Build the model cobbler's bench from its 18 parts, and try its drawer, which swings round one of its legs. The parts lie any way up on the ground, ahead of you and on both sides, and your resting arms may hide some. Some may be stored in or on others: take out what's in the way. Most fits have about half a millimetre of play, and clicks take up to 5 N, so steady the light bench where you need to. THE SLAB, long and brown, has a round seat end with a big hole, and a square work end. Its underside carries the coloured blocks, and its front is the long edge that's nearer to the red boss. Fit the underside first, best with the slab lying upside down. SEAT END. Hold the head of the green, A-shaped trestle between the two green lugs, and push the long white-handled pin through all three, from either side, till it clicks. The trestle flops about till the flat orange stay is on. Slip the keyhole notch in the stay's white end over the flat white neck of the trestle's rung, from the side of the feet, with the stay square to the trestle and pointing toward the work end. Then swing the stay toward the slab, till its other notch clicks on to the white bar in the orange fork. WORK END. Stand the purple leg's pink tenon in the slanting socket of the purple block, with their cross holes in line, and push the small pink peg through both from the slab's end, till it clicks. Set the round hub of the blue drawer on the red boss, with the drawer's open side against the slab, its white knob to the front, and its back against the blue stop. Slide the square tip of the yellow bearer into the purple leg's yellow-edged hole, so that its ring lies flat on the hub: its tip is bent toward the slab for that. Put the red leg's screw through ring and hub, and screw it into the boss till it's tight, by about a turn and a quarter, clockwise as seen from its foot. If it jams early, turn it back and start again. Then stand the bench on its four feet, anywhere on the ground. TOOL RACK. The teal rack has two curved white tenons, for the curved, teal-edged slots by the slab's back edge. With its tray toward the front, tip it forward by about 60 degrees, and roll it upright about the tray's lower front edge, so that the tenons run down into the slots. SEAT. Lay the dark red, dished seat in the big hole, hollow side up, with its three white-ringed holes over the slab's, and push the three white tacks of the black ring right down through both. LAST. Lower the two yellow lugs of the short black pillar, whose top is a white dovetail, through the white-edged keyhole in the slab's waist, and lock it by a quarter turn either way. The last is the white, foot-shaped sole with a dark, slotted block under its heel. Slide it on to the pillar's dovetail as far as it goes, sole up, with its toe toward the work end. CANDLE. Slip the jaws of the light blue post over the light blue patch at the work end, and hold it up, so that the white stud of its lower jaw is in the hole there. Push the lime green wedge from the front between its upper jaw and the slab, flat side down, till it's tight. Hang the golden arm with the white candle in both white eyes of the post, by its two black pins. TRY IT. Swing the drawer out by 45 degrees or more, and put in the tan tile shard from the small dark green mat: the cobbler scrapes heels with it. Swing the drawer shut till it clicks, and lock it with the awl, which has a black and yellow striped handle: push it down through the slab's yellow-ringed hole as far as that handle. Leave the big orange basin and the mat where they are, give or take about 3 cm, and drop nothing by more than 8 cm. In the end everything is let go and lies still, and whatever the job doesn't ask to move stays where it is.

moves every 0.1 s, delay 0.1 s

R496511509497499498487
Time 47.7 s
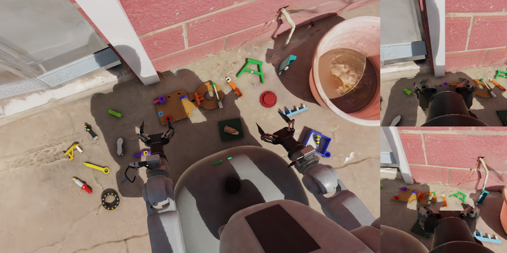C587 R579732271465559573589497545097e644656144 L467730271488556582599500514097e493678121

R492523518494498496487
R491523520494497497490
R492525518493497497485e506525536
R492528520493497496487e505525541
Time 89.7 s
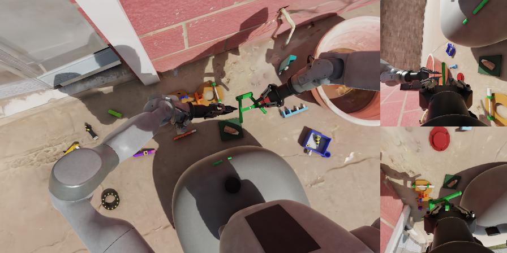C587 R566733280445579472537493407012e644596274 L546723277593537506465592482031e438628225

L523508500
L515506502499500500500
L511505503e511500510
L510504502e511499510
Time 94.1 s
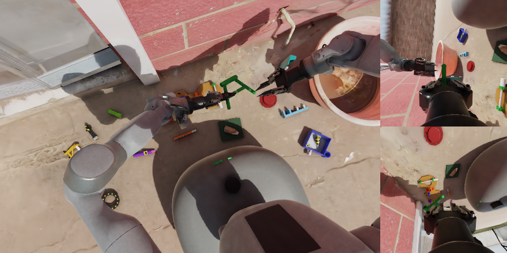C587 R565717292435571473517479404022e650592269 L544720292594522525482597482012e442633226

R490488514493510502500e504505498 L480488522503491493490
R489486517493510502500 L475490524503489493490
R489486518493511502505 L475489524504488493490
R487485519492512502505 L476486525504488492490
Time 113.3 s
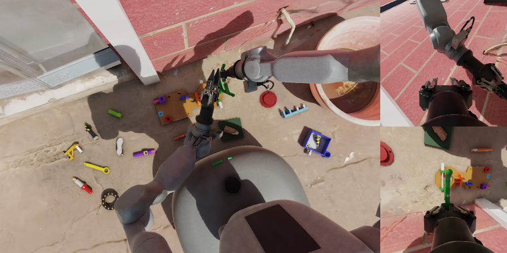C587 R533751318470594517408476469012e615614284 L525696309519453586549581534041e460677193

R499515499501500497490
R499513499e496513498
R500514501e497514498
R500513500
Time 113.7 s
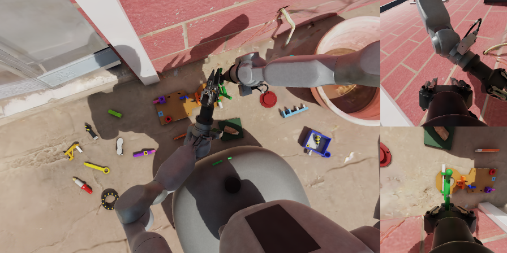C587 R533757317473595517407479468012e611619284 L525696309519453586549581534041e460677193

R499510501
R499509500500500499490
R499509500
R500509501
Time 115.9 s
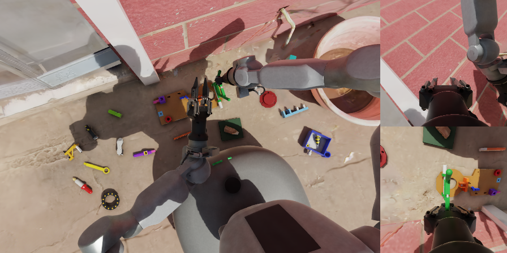C587 R532764317474595517407480469012e608624283 L510681297504479598571570512041e438666172

L488482483488499485500
L490485484488499485500
L490491485487499486495
L492493486487499486495
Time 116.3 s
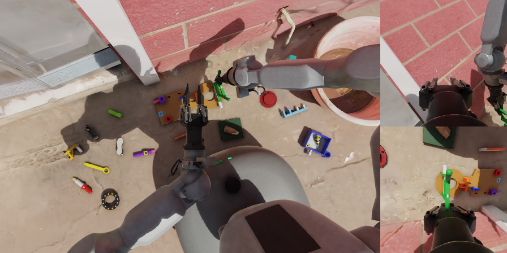C587 R532764317474595517407480469012e608624283 L504676290499499600584554501040e432661163

L494498487487498486500
L496501488488498485500
L498507490487499485500
L498510491487499486500
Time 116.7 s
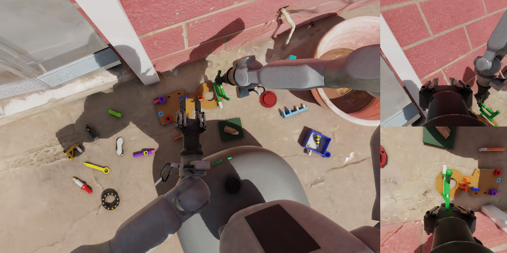C587 R532764317474595517407480469012e608624283 L502678285499520598594535494037e429657158

L500513493488498487500e502500492
L501518493487498487500e503503493
L504523495486498486500
L505525496487498486500
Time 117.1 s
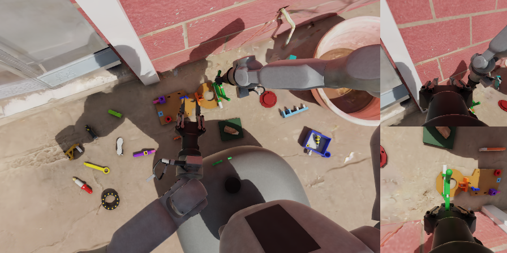C587 R532764317474595517407480469012e608624283 L502685282502539592599514492037e430657156

L507530498488498486500
L507535499487498487500
L503522500492498492500
L503521501493499493500
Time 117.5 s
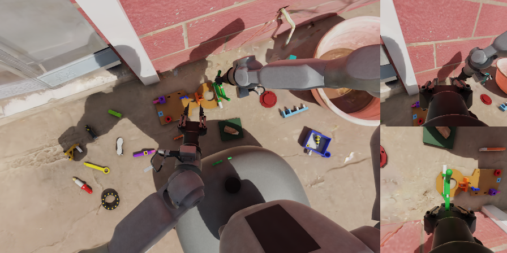C587 R532764317474595517407480469012e608624283 L506697280509554584600494493037e432659156

L508531500490499490500e503505507
L506531501491498492500
L507530503492498492495
L511534501491499491495
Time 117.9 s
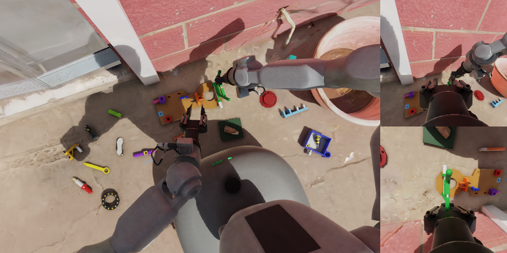C587 R532764317474595517407480469012e608624283 L510709280517563576598479496035e434662158

L507534503491498492500
L507534504492498492500
L509535504492499492500e506507511
L509537504491498492500e506507512
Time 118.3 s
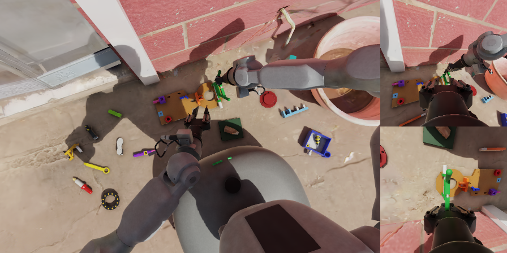C587 R532764317474595517407480469012e608624283 L515720281523568569595468500032e438666160

L504523503495499496500
L506524502495499496500
L509530503493499494500
L511537503492499493500
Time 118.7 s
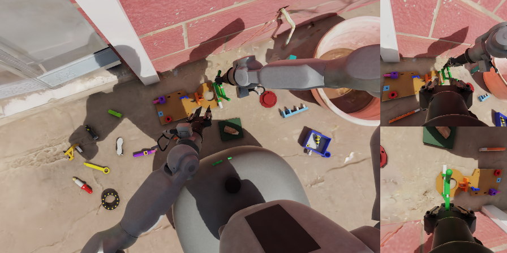C587 R532764317474595517407480469012e608624283 L518731282528572563591460505032e440669163

L505527502495499496500
L507528502495499496500
L511532503494499494500e507505514
L511537503492499494500e508506517
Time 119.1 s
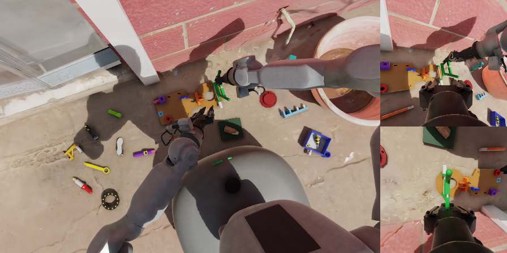C587 R532764317474595517407480469012e608624283 L523742283534574558588453509032e444672167

L505527503494499497500
L507527503495499496500
L511532503495500494500
L510537502493499495500
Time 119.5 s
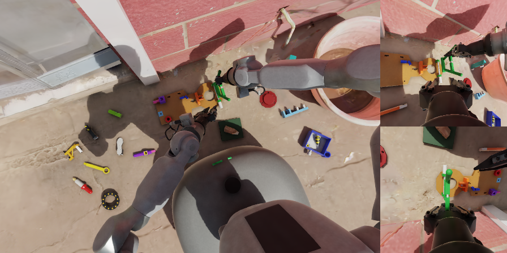C587 R532764317474595517407480469012e608624283 L528753285540575552584447513032e448675172

L505528502495499497500
L505522502496499497500e504501514
L504521502496499497500e503500515
L504519503497500498500
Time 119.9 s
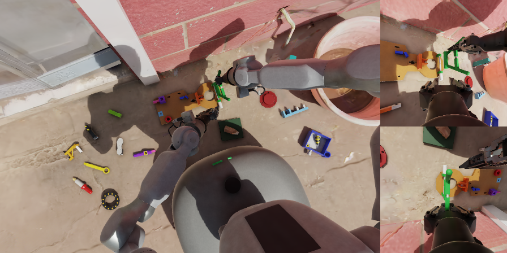C587 R532764317474595517407480469012e608624283 L532764286544576547580442518032e453677177

L503517501497500498500
L502514500497500498500
L501511501
L501509501498499499500
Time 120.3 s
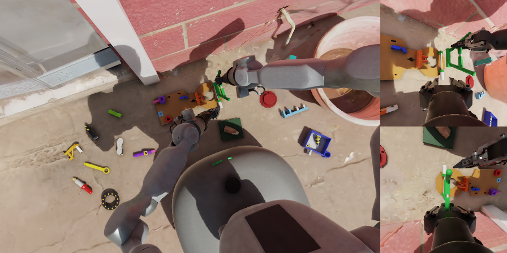C587 R532764317474595517407480469012e608624283 L533769286546576545578441520032e454678180

L502508501e499497510
L502508501499500499500e497496511
L500508501499500500500
L498508500
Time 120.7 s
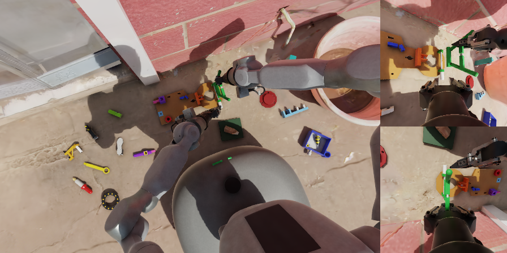C587 R532764317474595517407480469012e608624283 L534772286547577544577440522032e455677183

L500504500
hold
hold
hold
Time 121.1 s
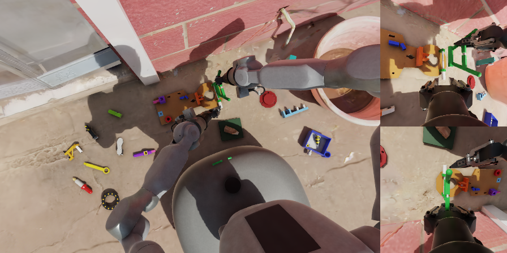C587 R532764317474595517407480469012e608624283 L535773286547577543577440522032e456678184

L503507505
L507512508499500501500
L507514508
L503511505
L501510503
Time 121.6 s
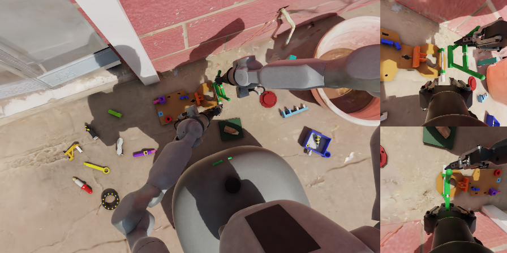C587 R532764317474595517407480469012e608624283 L537777289547577543577440523032e459679187

L502508504
L503507504e503498510
L502507504e502498510
L501505502
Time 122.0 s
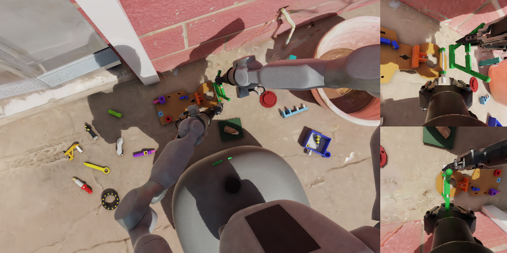C587 R532764317474595517407480469012e608624283 L539780291547577543577441523032e461679190

L502505501
L502505503
L502504502
L500502501499500501468
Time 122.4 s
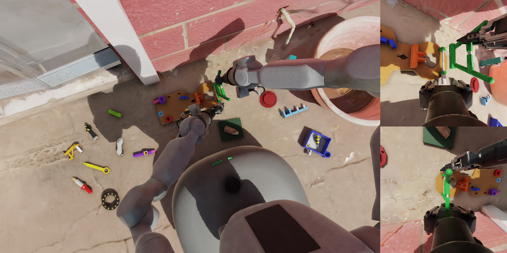C587 R532764317474595517407480469012e608624283 L540781291547577543577441523032e463679192

L499501500499500500468
L500500501500500500480
L499500501500500500486
L499500501500500500486
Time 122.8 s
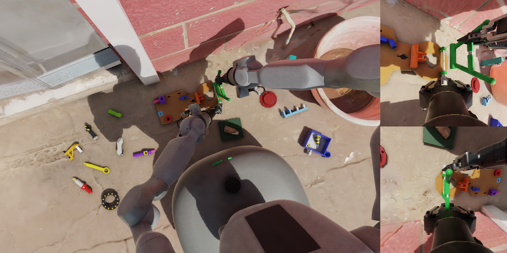C587 R532764317474595517407480469012e608624283 L540782291547578542577441523015e463679192

L500500501500500500486
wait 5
L501500495
L503501491
L506501482
L508501476
L510501473
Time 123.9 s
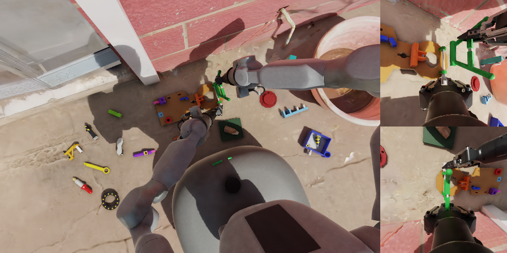C587 R532764317474595517407480469012e608624283 L541782287546578543577441523015e462679189

L509500473
L509500474
L508500477
L506500483
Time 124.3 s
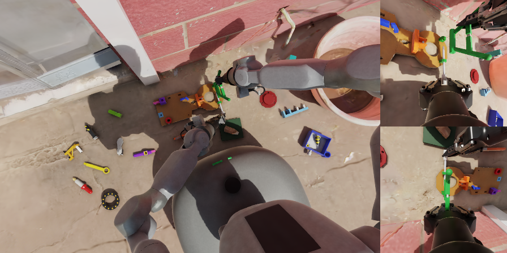C587 R532764317474595517407480469012e608624283 L544782279546578542577441523015e460680183

L505500486
L504500487
L504501488
L503501490
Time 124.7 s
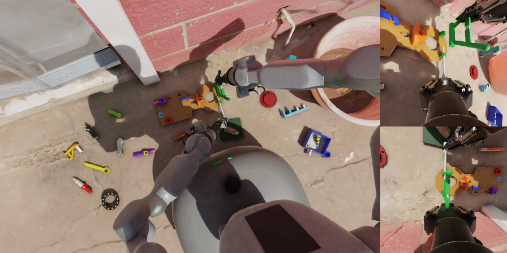C587 R532764317474595517407480469012e608624283 L545782273547578542577441523015e459680180

L503500491
L503500490
L503500490
L503501491
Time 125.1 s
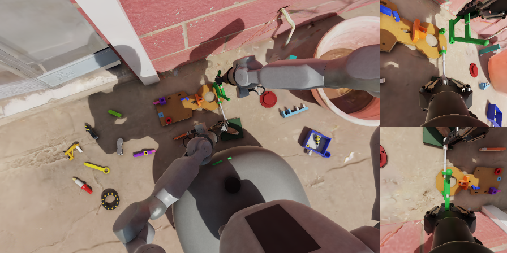C587 R532764317474595517407480469012e608624283 L546782270546578542577441523015e459680178

L502501494
L501500497
L500500497
L500500497
L501501498
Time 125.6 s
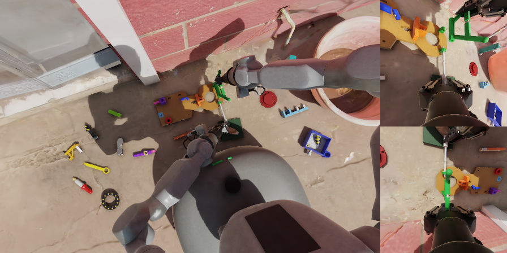C587 R532764317474595517407480469012e608624283 L546782270547578542577441523015e459680177

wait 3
L501500497
L501500494
L501500493
L501499493499501500490
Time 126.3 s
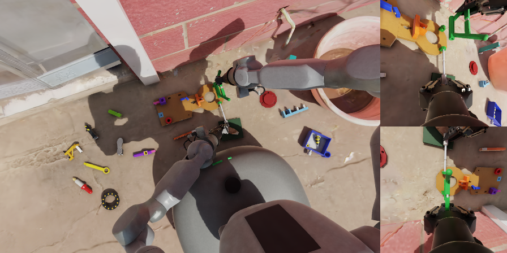C587 R532764317474595517407480469012e608624283 L547782267547578542577441523015e458680176

R501503498500501499490 L500499496
R502505496
R501506494
R501506494499501500490
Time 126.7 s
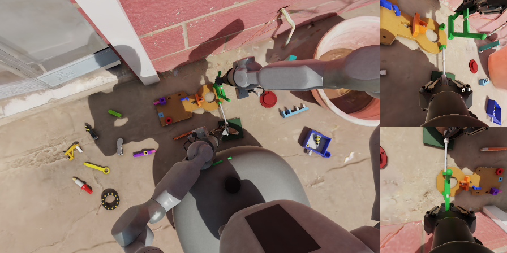C587 R533765316475595518407481469012e608625283 L547782266547578541578441523015e458680176

R501506494
R501505497
R500504499
R500503500
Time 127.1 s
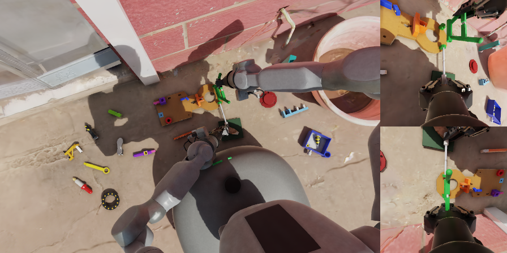C587 R533767315475595517406481470012e608626283 L547782266547578541578441523015e458680176

hold
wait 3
R500502499
R499503499
R499503499
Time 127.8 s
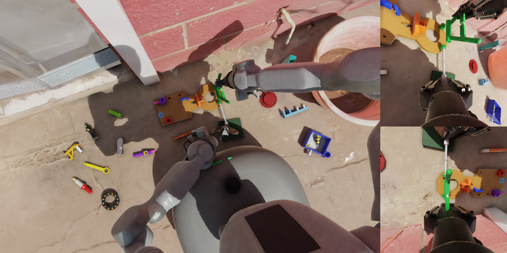C587 R533768314475595517406481470012e607627283 L547782266547578541578441523015e458680176

R499503500
R500502501
hold
hold
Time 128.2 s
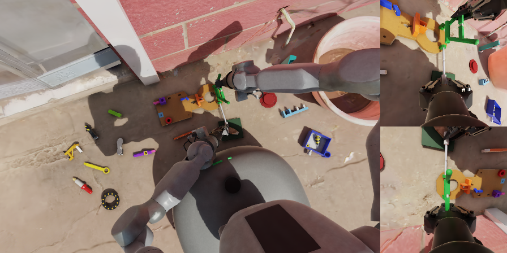C587 R533769315475595517406481470012e607628283 L547782266547578541578441523015e458680176

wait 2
R500502499
R500505499
R500505499
R500503499
R500501499
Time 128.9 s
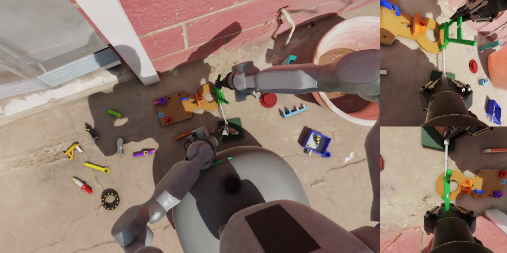C587 R533771314475595517406481470012e606629282 L547782266547578541578441523015e458680176

R501501498
R501502498
R501504498
R500506499498500500490
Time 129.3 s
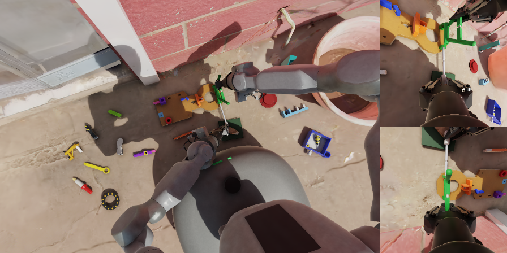C587 R533771314475595517406481470012e606629282 L547782266547578541578441523015e458680176

R500508499496500499490
R501510499496501498490
R500500500500500500490
R500500500500500500490
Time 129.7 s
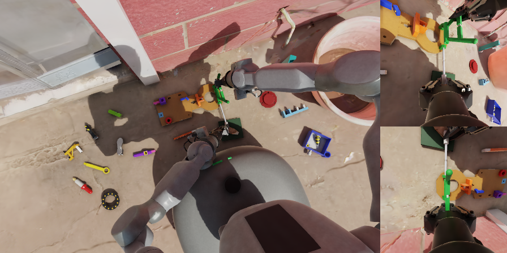C587 R532771315475596515406480471012e605629282 L547782266547578541578441523015e458680176

R502496494
R502496499
R500497500
hold
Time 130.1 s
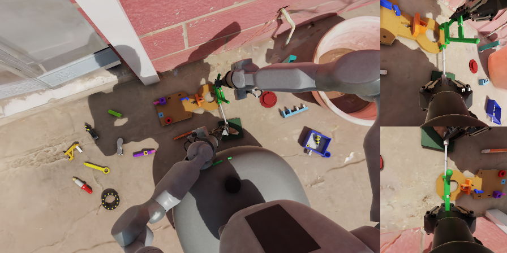C587 R533771314475596514406480471012e605629282 L547782266547578541578441523015e458680176

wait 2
R501500499496501499490
R501501498493501499490
R500503504496501499490
R499505503
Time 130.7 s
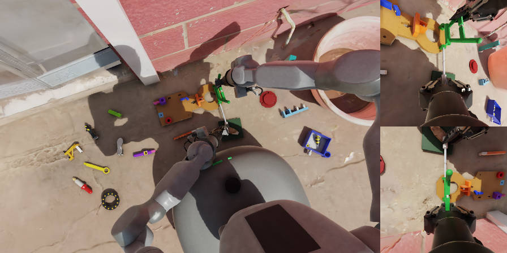C587 R533771314477597508406480473012e605629282 L547782266547578541578441523015e458680176

R499504501
R498501502
R499501503
R498502502
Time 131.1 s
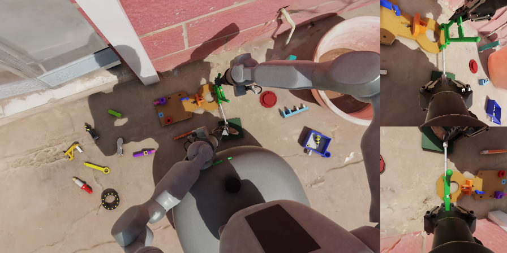C587 R533772315477597508406480473012e603630282 L547782266547578541578441523015e458680176

R499503500
R499504500
R499505500504500501490
R500506499507500502490
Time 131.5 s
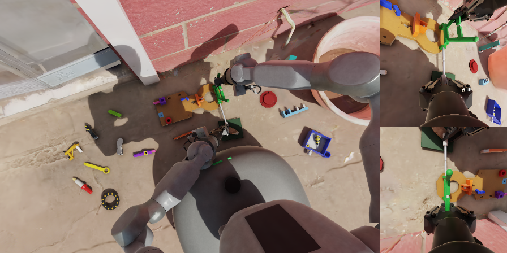C587 R533773315477597509406480473012e603631282 L547782266547578541578441523015e458680176

R501507495503500501490e508508497
R503508496e504509497
R501505499
R501502502
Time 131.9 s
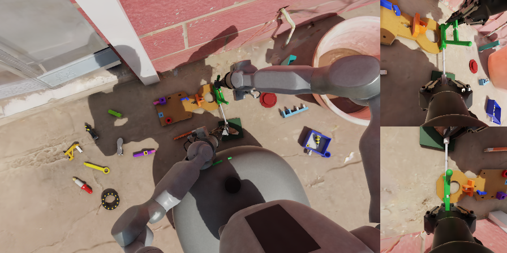C587 R533776314476596513406480473012e605634281 L547782266547578541578441523015e458680176

hold
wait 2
R499501501
R499502500
hold
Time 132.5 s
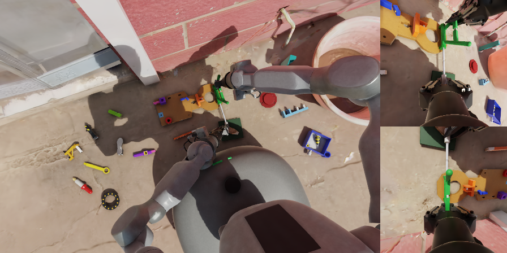C587 R533776314476596513406480473012e605634281 L547782266547578541578441523015e458680176

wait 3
L499500501
L499500503
L498500504
L498500504
L498500507
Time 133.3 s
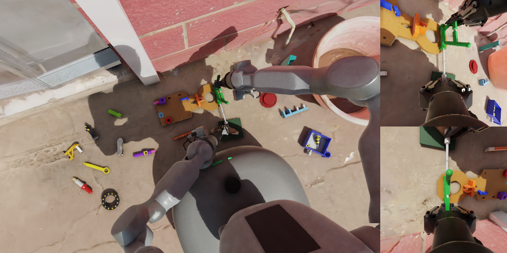C587 R533777314476596513406480473012e604634281 L547782267547578541578441523015e458680176

L497500510
L495500516
L494500520
L491499526
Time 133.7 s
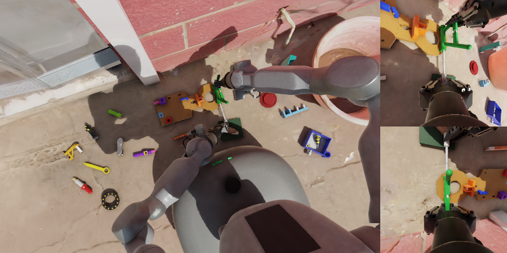C587 R533777315475596514406480473012e604634281 L546782270548578540578441523015e459680179

L491499524
R500501498 L492499521
R501501498 L492498522
R501502496 L490498523
